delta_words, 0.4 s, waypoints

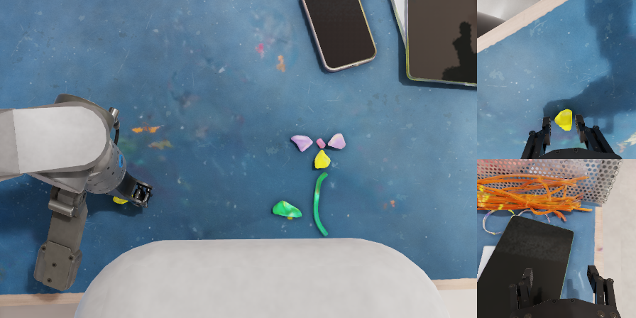R 342 746 342, -21 57 80, 97 1 24, 72. L -184 838 87, -2 100 -8, -93 1 36, 34. Camera 858, -4 99 15, 100 4 0

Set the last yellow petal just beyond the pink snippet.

L left 1 down 6 away 1 ccw 1 tipleft 1 close 6
